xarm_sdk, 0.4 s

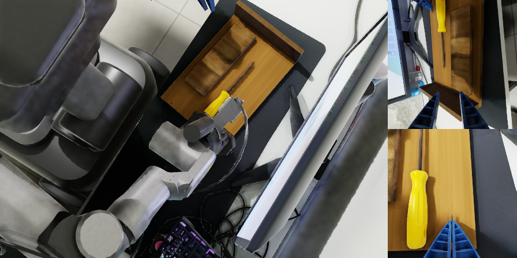R 324 104 34, 8 46 -88, 99 -17 0, 2. L 150 329 132, 69 -32 -65, -65 12 -75, 27. Camera 385 -123 1209, -10 16 -98, 85 52 0
right.set_servo_cartesian([323.7, 103.7, 33.8, 180.0, -28.1, 80.5])
right.set_gripper_position(13)
left.set_servo_cartesian([150.1, 329.1, 131.7, -130.9, -7.6, -108.7])
left.set_gripper_position(225)

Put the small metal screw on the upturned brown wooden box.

right.set_servo_cartesian([322.8, 103.6, 24.5, 180.0, -28.1, 80.6])
right.set_gripper_position(0)
left.set_gripper_position(232)
